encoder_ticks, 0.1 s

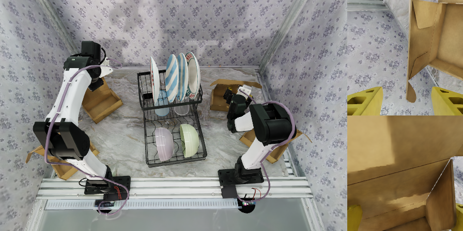R joints 2 99 25 63 28 11, 405 -368 119, 88 -43 -17, -45 -89 -8, 80. L joints -6 97 99 -61 -29 51, 410 357 264, 47 46 -75, -55 -51 -66, 45. Camera -141 9 852, 50 -3 -86, -6 -100 -1
2068,3173,2328,2766,2364,2168,80,1985,3150,3175,1350,1718,2627,45

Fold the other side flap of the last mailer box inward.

2095,3226,2341,2847,2349,2149,79,1985,3150,3175,1350,1718,2627,45
